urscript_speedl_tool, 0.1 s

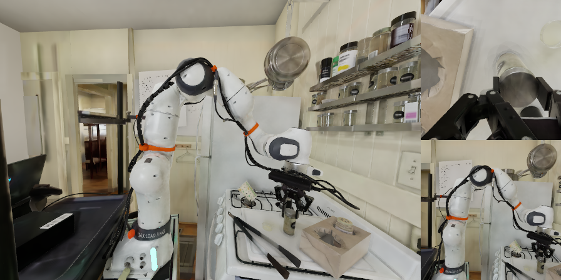R 347 330 529, 0 100 0, -65 -1 76, 44. Camera 483, 0 8 100, 100 -5 0

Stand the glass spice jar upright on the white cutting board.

speedl(in_tool([-0.014, 0.009, -0.002, 0.00, 0.00, 0.00]), a=5)
rq_move(244)
